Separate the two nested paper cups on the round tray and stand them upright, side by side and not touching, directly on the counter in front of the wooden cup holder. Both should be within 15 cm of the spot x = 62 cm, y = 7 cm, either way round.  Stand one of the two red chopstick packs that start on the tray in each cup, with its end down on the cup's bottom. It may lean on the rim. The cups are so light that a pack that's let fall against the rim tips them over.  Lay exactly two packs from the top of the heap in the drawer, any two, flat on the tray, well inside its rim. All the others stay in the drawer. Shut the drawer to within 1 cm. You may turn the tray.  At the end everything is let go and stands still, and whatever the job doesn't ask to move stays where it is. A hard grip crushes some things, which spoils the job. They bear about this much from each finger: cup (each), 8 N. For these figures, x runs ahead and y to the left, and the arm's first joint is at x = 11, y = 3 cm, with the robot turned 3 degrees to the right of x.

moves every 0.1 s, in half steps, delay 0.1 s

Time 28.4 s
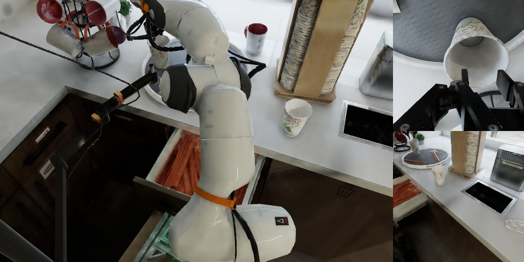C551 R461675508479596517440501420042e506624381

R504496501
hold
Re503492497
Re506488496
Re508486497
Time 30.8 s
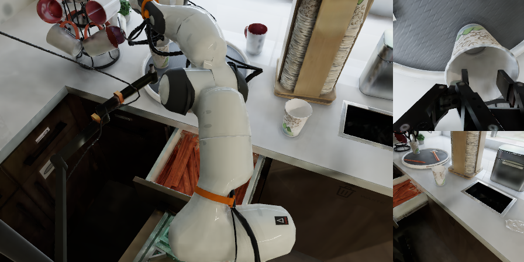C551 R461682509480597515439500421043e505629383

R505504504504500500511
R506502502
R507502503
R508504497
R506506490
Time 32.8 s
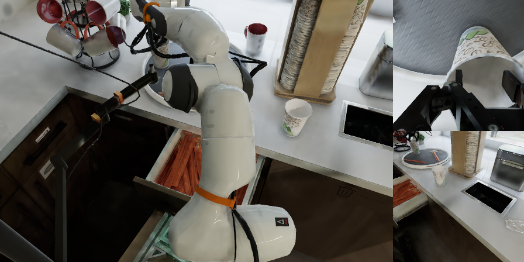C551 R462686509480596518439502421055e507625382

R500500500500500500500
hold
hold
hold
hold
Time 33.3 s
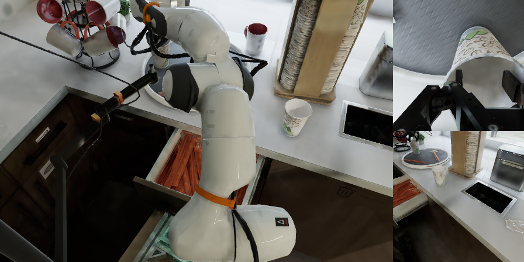C551 R462686509480596518439503421054e507624381

R500456500502500501500
R501410498504500501500
R501414498
R500432494
R497466492
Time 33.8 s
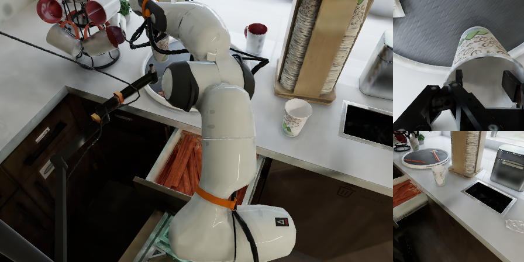C551 R462678510481596521439505421054e507621380

R495492496
R495502496
R494504498
R494502500
R492500503
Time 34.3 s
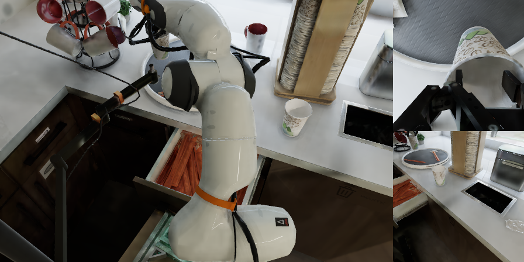C551 R463675508481596520439505421054e507620379

R493498506
R493498506
R494498504
R495498502
R496498500
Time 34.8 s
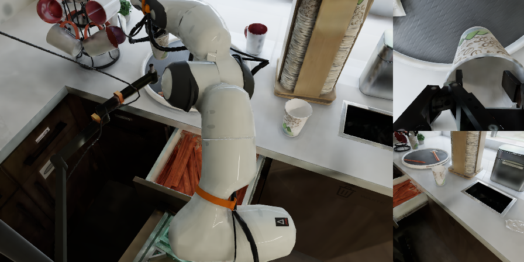C551 R462675509480596520439503421054e507622380

hold
hold
hold
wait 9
R527502481501498498500
R550502462501496498500
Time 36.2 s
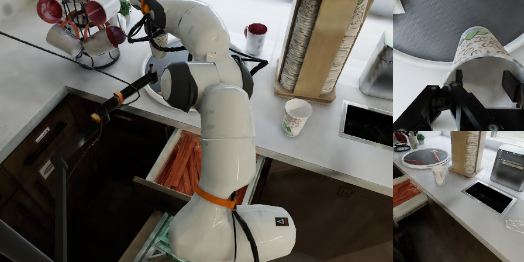C551 R462675509480596520439503421054e507621380

R572500445499492497500
R564496444500492500500
R564492433500492500500
R562494426500490500500
R567498419501490498500
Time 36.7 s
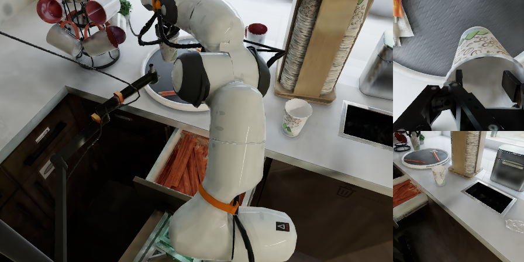C551 R473675504480596518440502420054e515612375

R554500431503490499500
R557502428503492499500
R559502427504492500500
R566502421504492500500
R553500433504494500500
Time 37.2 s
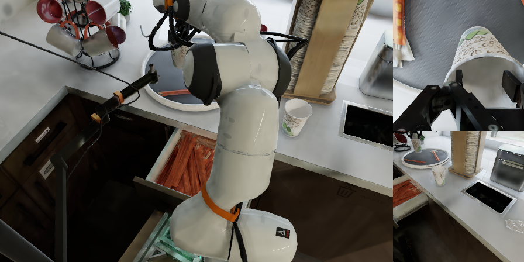C551 R484675494479597515442501418054e521601366

R556500430504494500500
R559500429506494500500
R565502425506494500500
R553500437507494499500
R556500436507496499500
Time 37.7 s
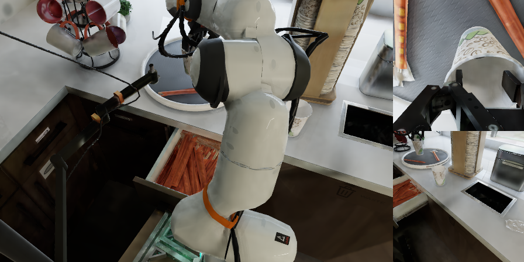C551 R496676484479597514444500417054e525592357

R555500432507496499500
R561500428507496499500
R552498439507496499500
R555498438507496499500
R558498435507496499500
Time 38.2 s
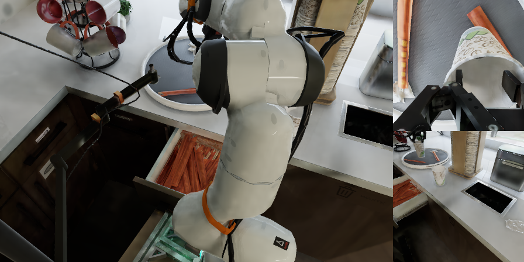C551 R508676474479597514444500417054e526586348

R564498431507496499500
R554498442507496499500
R558496441510496497500
R561496438510496497500
R568496432508496497500
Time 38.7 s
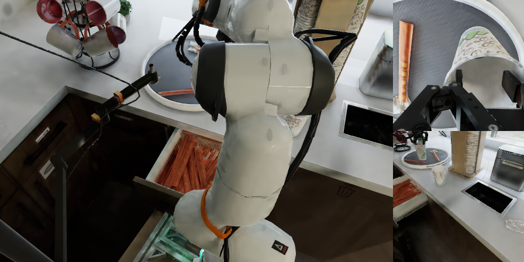C551 R518676464478597513445499416054e526582340

R557496443508498497500
R558496441508498497500
R558494437508496497500
R565494429507496499500
R554494442505496498500
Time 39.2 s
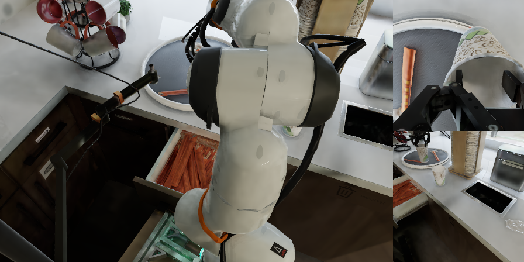C551 R530675455478596514445500416054e524579332

R555494438505498498500
R556494434
R562492426
R549492436
R549504436
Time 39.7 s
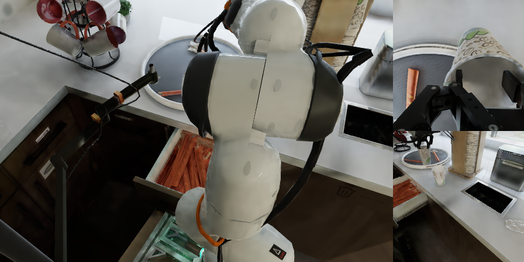C551 R542674445478596516445501417054e522577326

R549518436503494499500
R553530433503494499500
R542546448
R527554465
R512556481505496498500
